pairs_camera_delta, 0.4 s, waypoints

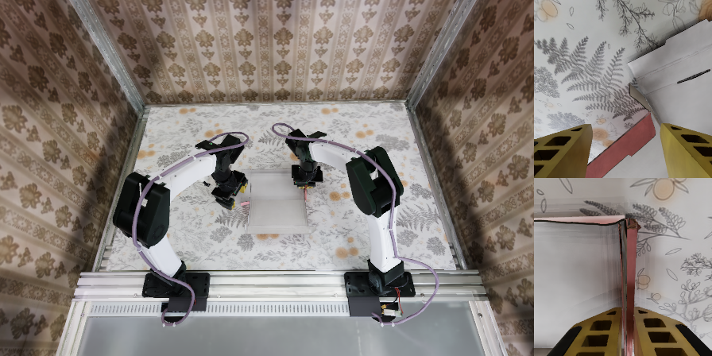R 135 28 1049, 2 51 86, 100 0 -3, 5. L -100 65 969, 22 54 81, 47 -79 40, 50. Camera 946, -3 -50 -86

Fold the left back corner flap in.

R: rotation rx=+0.1 ry=+0.0 rz=+0.0 grip=-5 | L: position x=+9 y=-12 z=+15 rotation rx=-3.6 ry=-3.0 rz=-10.3 grip=+1
